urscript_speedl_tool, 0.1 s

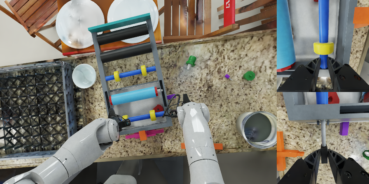R 116 1009 -81, 3 100 0, -18 0 98, 16. L -215 1005 -148, 0 100 0, 20 0 -98, 22. Camera 1101, -12 99 0, 99 12 0

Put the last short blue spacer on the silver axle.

speedl(in_tool([0.028, -0.001, 0.000, 0.00, 0.00, 0.00]), a=5) # right
rq_move(255) # right
speedl(in_tool([0.000, 0.000, 0.000, 0.00, 0.00, 0.00]), a=5) # left
rq_move(255) # left
